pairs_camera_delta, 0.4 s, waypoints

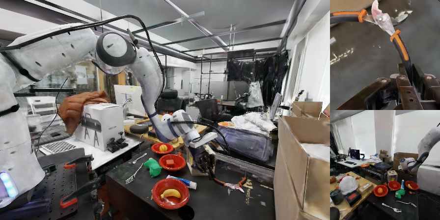R 216 308 611, 43 84 -33, -87 30 -39, 15. Camera 558, 0 -98 -20

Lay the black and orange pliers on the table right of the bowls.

position x=+19 y=+1 z=+6 rotation rx=+0.2 ry=-2.0 rz=-1.4 grip=-15
